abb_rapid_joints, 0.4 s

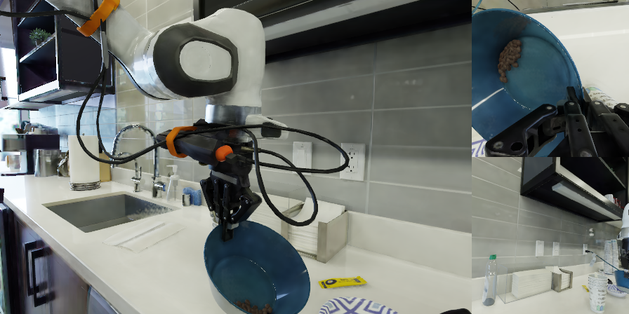R joints 4 -22 -21 -144 -1 124 -10, 411 -108 171, 4 12 -99, 8 99 12, 4. Camera 83 -418 341, 75 66 -9, 66 -75 1
MoveAbsJ [3.5,-22.5,-20.9,-143.8,-0.9,124.3,-9.6], vmax, fine, tool0;
g_MoveTo 3.5;

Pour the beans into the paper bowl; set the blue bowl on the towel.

MoveAbsJ [4.6,-9.6,-27.0,-130.0,11.9,119.3,-17.4], vmax, fine, tool0;
g_MoveTo 0.0;
